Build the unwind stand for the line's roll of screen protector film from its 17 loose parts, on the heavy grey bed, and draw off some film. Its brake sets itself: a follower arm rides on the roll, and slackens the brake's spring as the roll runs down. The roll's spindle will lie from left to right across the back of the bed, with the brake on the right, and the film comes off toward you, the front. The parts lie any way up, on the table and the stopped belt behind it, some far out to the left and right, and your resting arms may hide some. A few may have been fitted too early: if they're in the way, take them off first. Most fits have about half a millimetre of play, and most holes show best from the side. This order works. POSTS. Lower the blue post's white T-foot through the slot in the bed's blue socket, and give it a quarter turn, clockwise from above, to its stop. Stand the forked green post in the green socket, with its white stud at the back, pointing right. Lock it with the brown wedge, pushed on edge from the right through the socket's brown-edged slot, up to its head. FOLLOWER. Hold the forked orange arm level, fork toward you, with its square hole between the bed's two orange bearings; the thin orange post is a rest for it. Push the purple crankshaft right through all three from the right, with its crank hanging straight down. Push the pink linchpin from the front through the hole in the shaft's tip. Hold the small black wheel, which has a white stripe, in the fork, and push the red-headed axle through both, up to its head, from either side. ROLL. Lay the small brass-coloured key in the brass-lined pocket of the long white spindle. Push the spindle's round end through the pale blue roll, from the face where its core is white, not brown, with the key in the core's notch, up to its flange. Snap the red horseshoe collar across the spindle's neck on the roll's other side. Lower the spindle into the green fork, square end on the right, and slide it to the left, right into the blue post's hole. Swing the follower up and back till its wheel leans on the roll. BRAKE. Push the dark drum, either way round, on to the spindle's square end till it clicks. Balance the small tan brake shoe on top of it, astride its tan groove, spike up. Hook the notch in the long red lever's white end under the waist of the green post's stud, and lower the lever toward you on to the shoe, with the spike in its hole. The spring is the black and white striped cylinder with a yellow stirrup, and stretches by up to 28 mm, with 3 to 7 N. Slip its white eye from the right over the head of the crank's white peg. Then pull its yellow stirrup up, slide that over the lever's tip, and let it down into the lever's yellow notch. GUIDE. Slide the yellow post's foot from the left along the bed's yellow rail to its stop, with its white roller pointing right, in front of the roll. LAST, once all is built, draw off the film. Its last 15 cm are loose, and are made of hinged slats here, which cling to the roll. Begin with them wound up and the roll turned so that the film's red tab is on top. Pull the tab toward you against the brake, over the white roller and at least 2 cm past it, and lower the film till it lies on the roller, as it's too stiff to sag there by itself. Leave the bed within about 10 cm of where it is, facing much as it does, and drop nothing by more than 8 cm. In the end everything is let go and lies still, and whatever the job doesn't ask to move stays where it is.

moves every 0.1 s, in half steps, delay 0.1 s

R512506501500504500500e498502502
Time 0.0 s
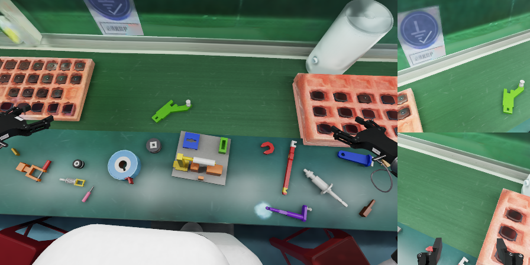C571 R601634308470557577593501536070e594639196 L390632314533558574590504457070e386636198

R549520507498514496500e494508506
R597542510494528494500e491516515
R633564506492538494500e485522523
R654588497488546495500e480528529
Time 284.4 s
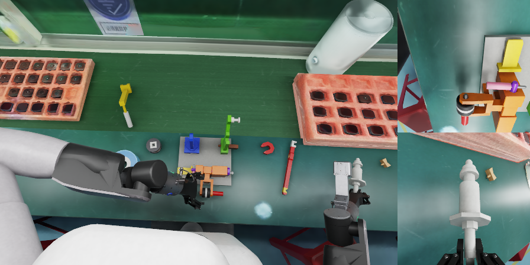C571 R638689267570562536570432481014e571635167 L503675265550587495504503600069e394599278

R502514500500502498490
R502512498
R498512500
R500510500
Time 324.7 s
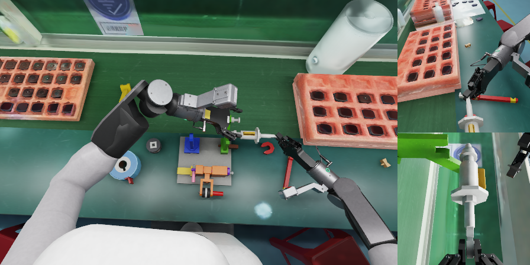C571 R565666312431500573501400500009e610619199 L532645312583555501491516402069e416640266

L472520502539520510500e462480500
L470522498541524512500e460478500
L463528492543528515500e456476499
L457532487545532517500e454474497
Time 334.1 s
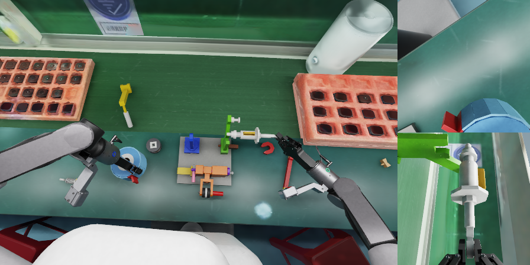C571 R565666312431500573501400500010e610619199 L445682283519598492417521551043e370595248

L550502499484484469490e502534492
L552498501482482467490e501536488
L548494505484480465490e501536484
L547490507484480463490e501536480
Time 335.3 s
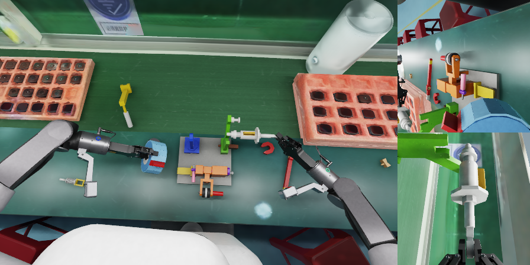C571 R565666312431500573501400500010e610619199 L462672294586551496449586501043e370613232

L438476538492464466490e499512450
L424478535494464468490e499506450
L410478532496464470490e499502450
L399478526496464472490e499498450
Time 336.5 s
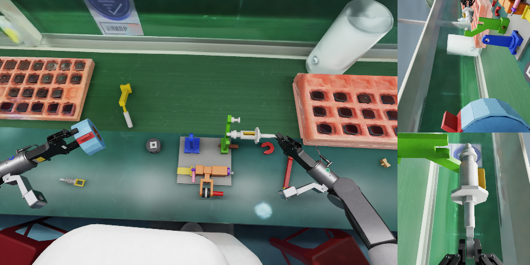C571 R565666312431500573501400500010e610619199 L406655305583506556501599487043e369609206

L413466483508480494490e499478478
L423464483508484496490e499480482
L433468484506486498490e499482484
L443470487506488498490e499484488
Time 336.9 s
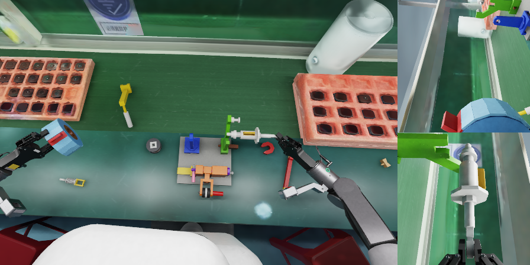C571 R565666312431500573501400500010e610619199 L389648302576501565505600493043e368605202

L455474489506490498490e499486490
L469480492504494498490e500490494
L482486495e500494496
L490490499e500498498
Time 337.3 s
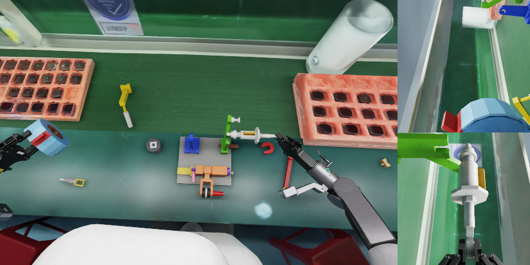C571 R565666312431500573501400500010e610619199 L382644300572499569505600495043e368603201

L496492500
L498492500
L498492500
L498494500
L498494500
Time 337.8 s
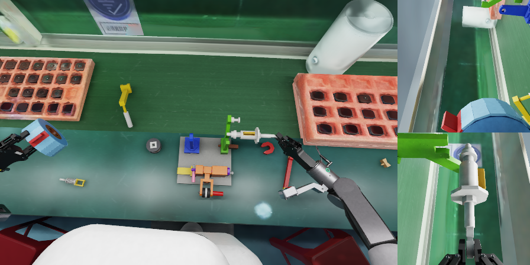C571 R565666312431500573501400500010e610619199 L381644300572499569506600495043e368602201

hold
L498498500502498498490e502504496
L496496500508492498490e505508490
L492496502514486497490e509516481
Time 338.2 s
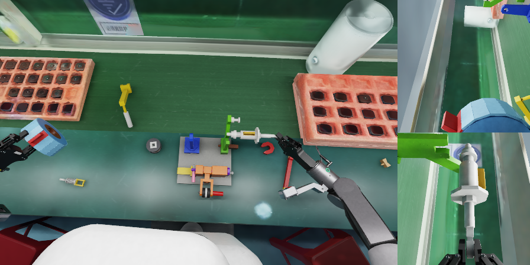C571 R565666312431500573501400500010e610619199 L381643300571497570506600497043e369603200

L490496503520480497490e515524475
L484494505524474497490e518532469
L478492507528466494490e524540464
L475492510532460492490e532550464
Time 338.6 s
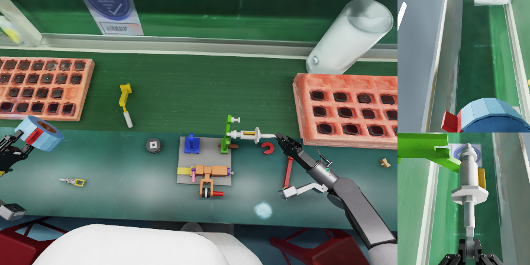C571 R565666312431500573501400500010e610619199 L378642301559485580507599513043e372608195

L470494508531454488490e538556464
L464496508529448486490e544562465
L458502505527442482490e552566467
L456510501525440478490e557570475
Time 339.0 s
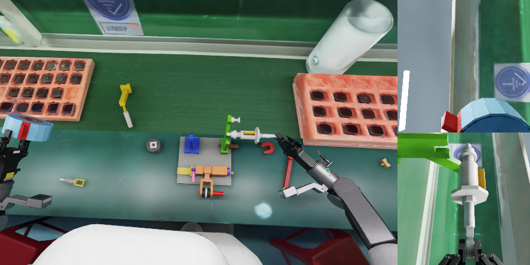C571 R565666312431500573501400500010e610619199 L369641303526464589505593536043e379619188

L456522499520438475490e563572480
L458534497514438469490e567572488
L463546492510440465490e572570494
L475558491504442462490e574566499
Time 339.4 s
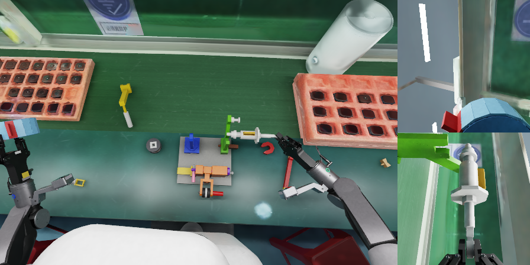C571 R565666312431500573501400500010e610619199 L358646302477453585501587549043e392633184

L488570493499446458490e574562505
L504574494497454456490e573556512
L518578497495462456490e571550516
L530576502493468456490e565542518
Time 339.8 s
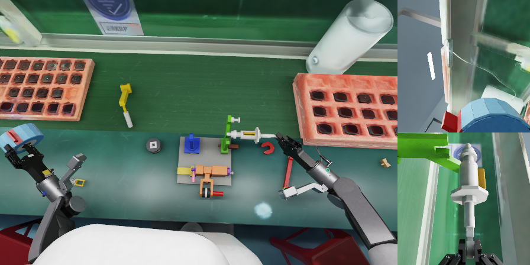C571 R565666312431500573501400500010e610619199 L353662299434468568508587548043e406644185

L538572506494474460490e559536520
L545560509494480466490e551530519
L543548509494486470490e543522517
L537532512497492478490e531514512
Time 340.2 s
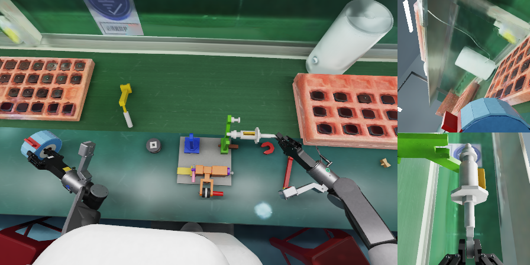C571 R565666312431500573501400500010e610619199 L359678299417493555523586546043e417651188

L525514511499496488490e518508507
L512500507e508504504
L506494506
L504494506
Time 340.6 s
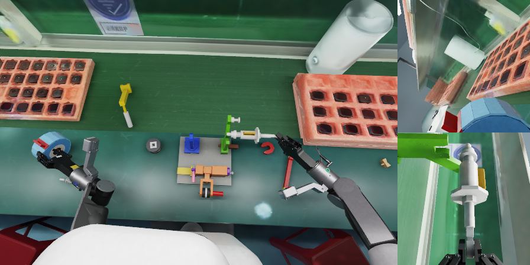C571 R565666312431500573501400500010e610619199 L363682299415501552529584545043e421653190

L504494506
L504492506
L504494504
L502494504
L502496504
L502498502
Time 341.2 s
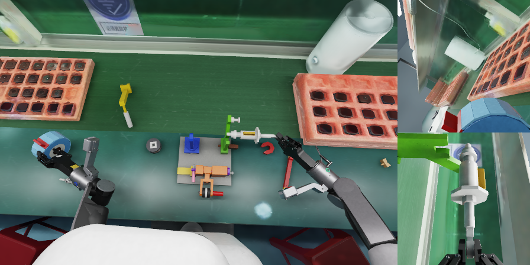C571 R565666312431500573501400500010e610619199 L363681300415501552529584545043e421653190

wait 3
L500502500
L500506500
L500510500
L500510500
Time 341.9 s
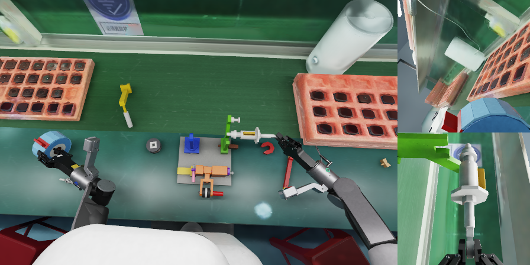C571 R565666312431500573501400500010e610619199 L363682300415500553529584545043e421653190

L500510500
L500510500
L500510500
L500508500
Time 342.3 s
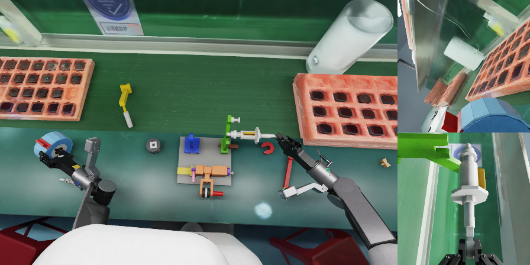C571 R565666312431500573501400500010e610619199 L363683300415500553529584545043e421653191

L500508500
L500508500
L498510500
L498510498
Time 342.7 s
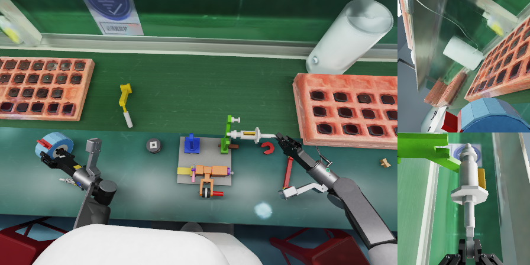C571 R565666312431500573501400500010e610619199 L363685300415500553529584545043e422654191

L500508498
L500506500
L500506500
L500506500
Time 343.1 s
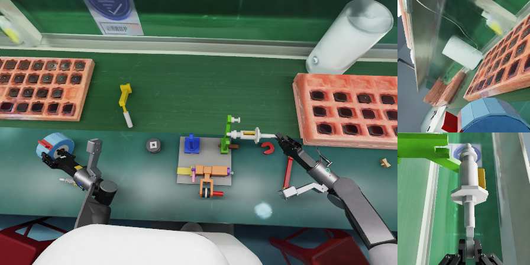C571 R565666312431500573501400500010e610619199 L363686300415500553529584545043e422654192

L500506500
L500506500
hold
hold
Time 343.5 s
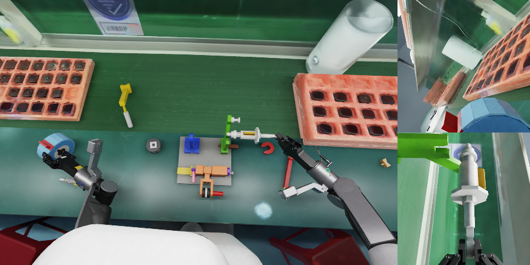C571 R565666312431500573501400500010e610619199 L363687300415500553529584546043e422654192

hold
hold
L500500500498500500524
L500500500498500500524
L500504500500500500519
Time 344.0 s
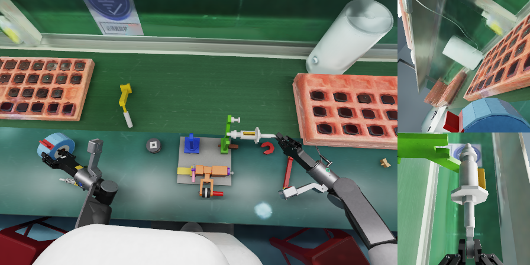C571 R565666312431500573501400500010e610619199 L363687300415500553528584546054e422654192

L498508498
L500506498
L500504498
hold
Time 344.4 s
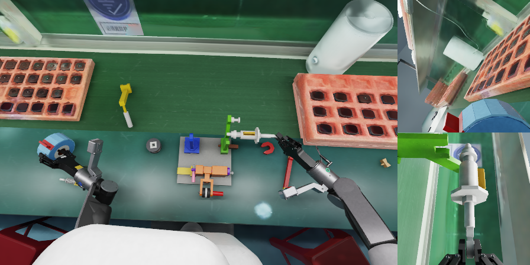C571 R565666312431500573501400500010e610619199 L363687300415499553528584546066e422654192

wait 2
L510498493
L519496487
L527494484
L527494484
L525494486
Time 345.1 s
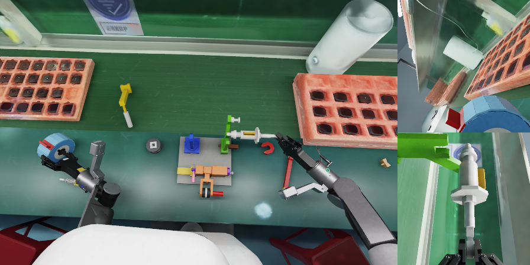C571 R565666312431500573501400500010e610619199 L366686298415500552528584546066e423653190

L521496489
L517496491
L521464489
L525430484
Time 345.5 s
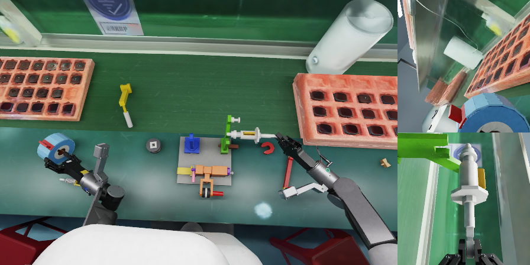C571 R565666312431500573501400500010e610619199 L370685295415500552528585545066e425652187

L519448491
L508482496
hold
hold
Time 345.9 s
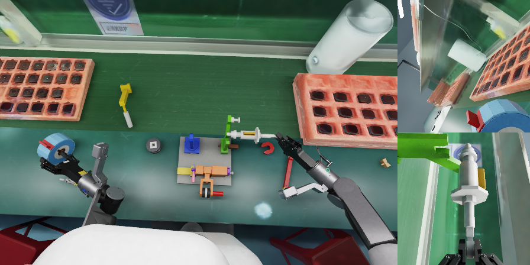C571 R565666312431500573501400500010e610619199 L373677294415500553528584546066e424650183

hold
L505476512500506506500e488496499
L517416541499522522500e457486493
L542346570497538544500e419470491
L575306574497544556500e395456492
L600308558499544556500e392448499
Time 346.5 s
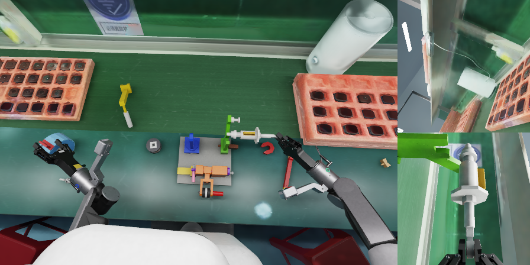C571 R565666312431500573501400500010e610619199 L379656303427484567517590539066e415647182

L602340536503538546500e406448502
L573400516502524528500e438462504
L532460504501512510500e474482502
L508492502
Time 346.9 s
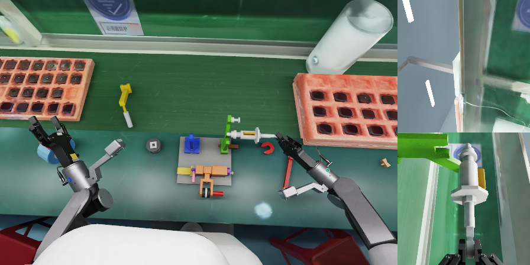C571 R565666312431500573501400500010e610619199 L395629310450467580500592538066e400639183

hold
hold
hold
L502494502502502504500e496498502
L510484507503508512500e490494503
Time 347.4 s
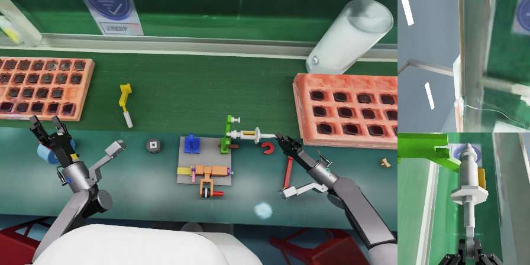C571 R565666312431500573501400500010e610619199 L396629310451467581500592538066e399638183

L523474515505514524500e478488505
L535468520508522536500e467480510
L551468523509532546500e457472513
L568474524507540554500e451464515
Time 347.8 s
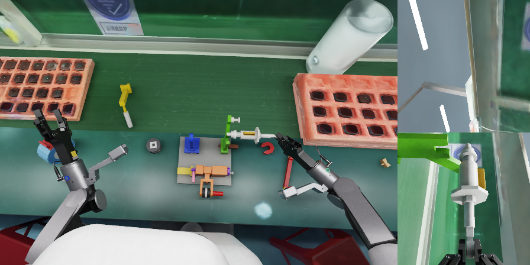C571 R565666312431500573501400500010e610619199 L403623313470455584488589544066e394635184

L582490523502548562500e445458521
L591514518498552570500e442450528
L593546510493556575500e440446534
L584580501485558579500e442442540
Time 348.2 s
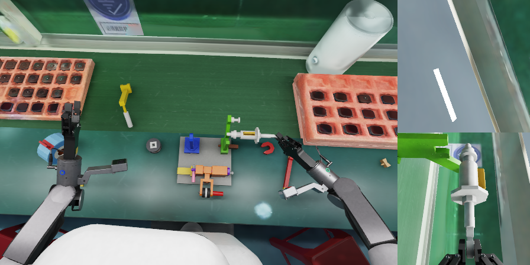C571 R565666312431500573501400500010e610619199 L422623317524452585467578553066e383626189

L562610492477558584500e445436543
L529634484471554586500e447434549
L489646481465548586500e453432555
L447650479461540589500e459432559
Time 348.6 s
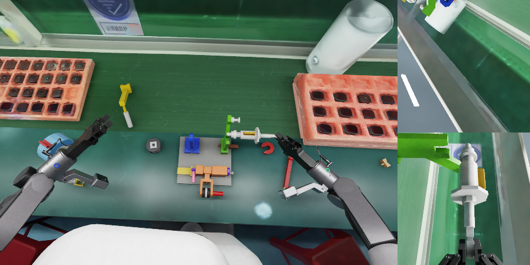C571 R565666312431500573501400500010e610619199 L433647313573497568448562559066e373614198

L407638484461532589500e466432562
L373616490463524584500e472436564
L352588499465518580500e480440563
L340558508469510576500e486446561
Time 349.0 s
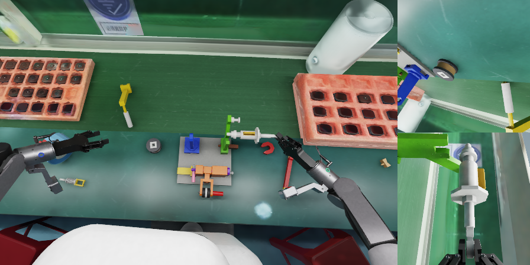C571 R565666312431500573501400500010e610619199 L413675309568560543429540558066e366601210

L341526518474504572500e491450557
L355502521480500563500e495456550
L375488522485496551500e499462544
L399482520488496541500e500472536
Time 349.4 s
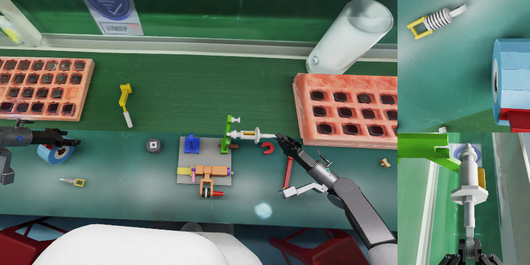C571 R565666312431500573501400500010e610619199 L382680312531591527417512555066e364592220

L425484513492496531500e502480528
L458488509495496518500e501488516
L484494505498498506500e500494508
L496498502
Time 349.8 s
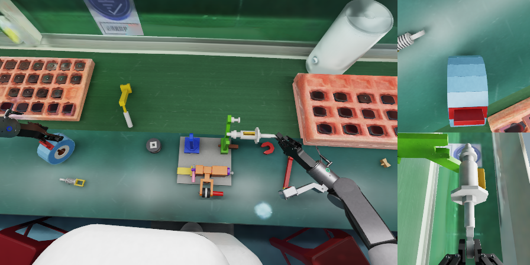C571 R565666312431500573501400500010e610619199 L369678314513596523415499552066e364588225

hold
hold
hold
L496518494e500502500
L487550481e500504498
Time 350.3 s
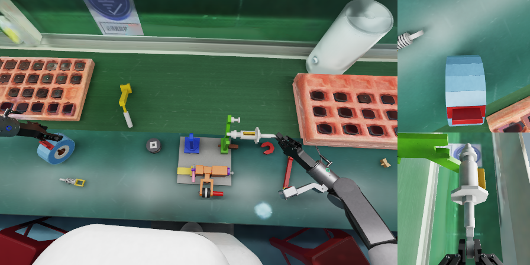C571 R565666312431500573501400500010e610619199 L369678314513596523415499552066e365588225

L484560473498498498500e500506496
L489538477e500504498
L495512490
hold
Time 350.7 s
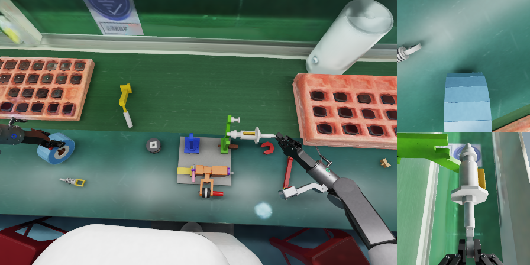C571 R565666312431500573501400500010e610619199 L367686311513596523414500552066e364589225

hold
hold
L500504502
L500506504
L502508504
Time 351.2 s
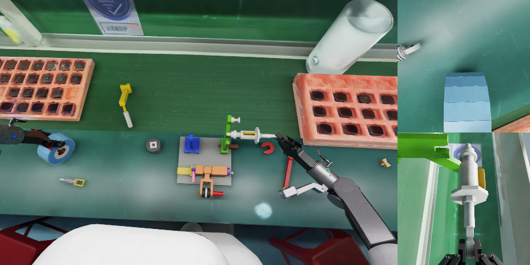C571 R565666312431500573501400500010e610619199 L367686311514596523414500552066e365589225

L502510502
L502508500
L500508500500502500495
L500510502500502500495
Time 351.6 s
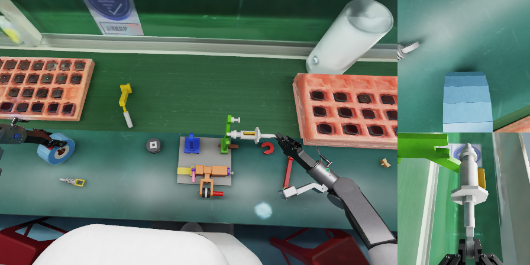C571 R565666312431500573501400500010e610619199 L367688312514596523414500552065e365588227

L500510502
L500506500
hold
hold
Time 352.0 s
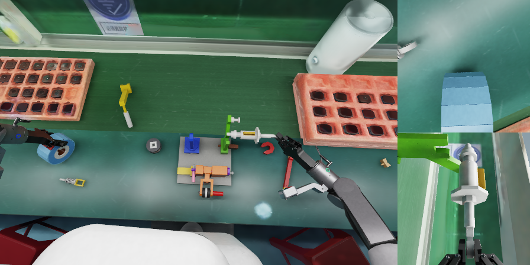C571 R565666312431500573501400500010e610619199 L367689312514596523415500552061e365587228

hold
L500502498500498500475
L500502498500498500474
L502502498498500498483
L500502498498500498485
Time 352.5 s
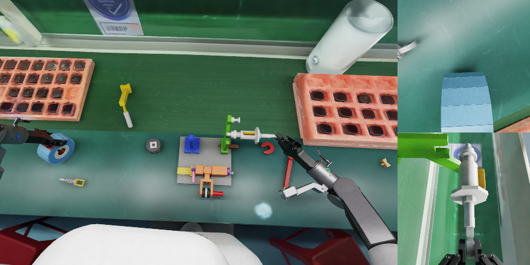C571 R565666312431500573501400500010e610619199 L367689312514596523415500552052e365587228

L500502498500500500485
L502502498500500500485
hold
hold
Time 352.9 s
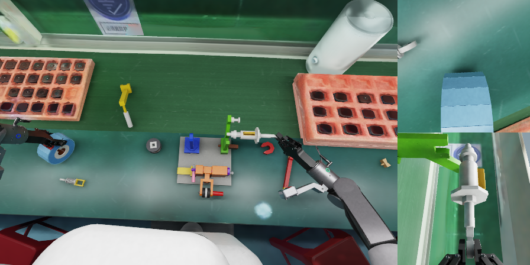C571 R565666312431500573501400500010e610619199 L367689312514596523415500552052e365588228

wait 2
L500460498
L500420498
L501390518506498498490
L505384524508500498490
L503428518508500500490
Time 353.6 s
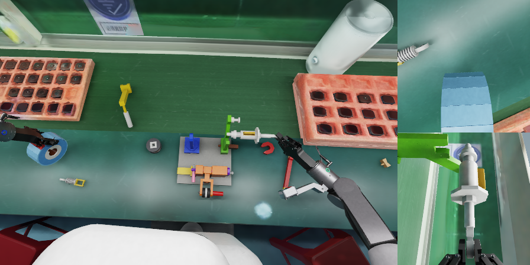C571 R565666312431500573501400500010e610619199 L367676309514597520415502552052e364590223

L503468518508500500490
L500490508
L498492508
L498492508
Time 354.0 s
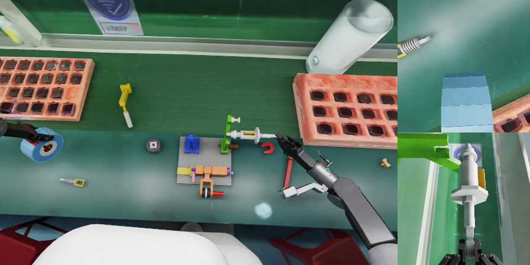C571 R565666312431500573501400500010e610619199 L367670311514597522415501552052e364591221

L498492508
L498492506
L500494504
hold
hold
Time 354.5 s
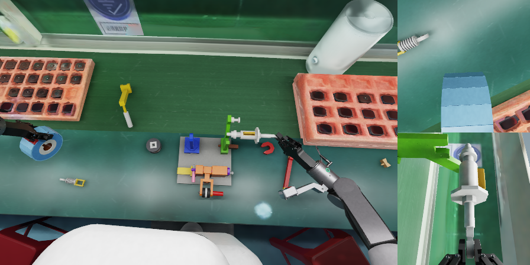C571 R565666312431500573501400500010e610619199 L367669311514596523415500552052e364591221

hold
L500500502e500500502
L502500504502498500490e500500500
L504500508504498498490e500504498
L509500513506496498490e500506496
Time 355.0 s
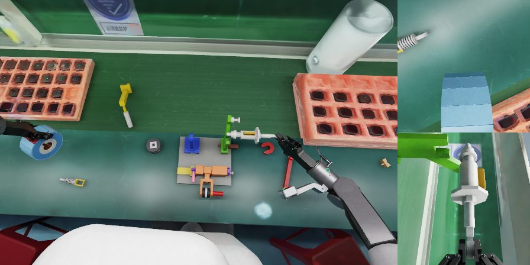C571 R565666312431500573501400500010e610619199 L367669312514596524414500551052e364591221

L513500519510494497490e500510494
L519498523512494495490e502514492
L524498527514494493490e502516494
L528496532516494493490e502518494
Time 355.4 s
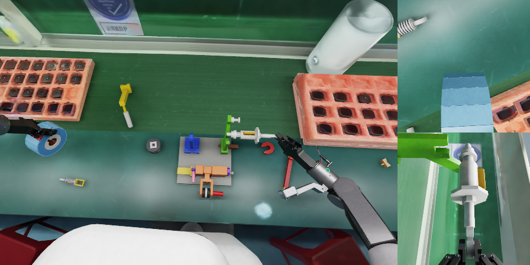C571 R565666312431500573501400500010e610619199 L370669316515594531412498548052e364594219

L534496538515494491490e502522496
L545494541517492491490e502526500
L551490547519492489490e504528502
L561488546517494487490e504530508
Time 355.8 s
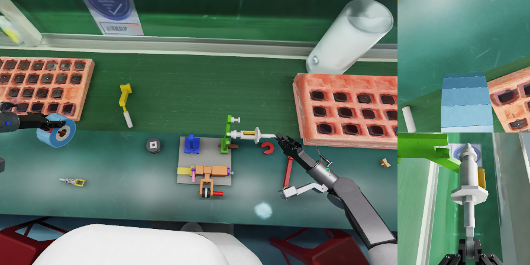C571 R565666312431500573501400500010e610619199 L377668324518588543409498542052e365598219

L567486552517494487490e505532514
L578480555517494487490e505532520
L585476555517496487490e508530526
L593472554515498487490e508530532
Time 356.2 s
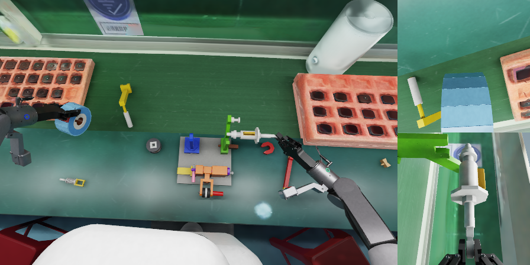C571 R565666312431500573501400500010e610619199 L390666334523581554407501537052e366604222

L601466554515500487490e510526537
L607460550513502489490e511522543
L611456545511502489490e511518547
L615452539511504491490e513512551
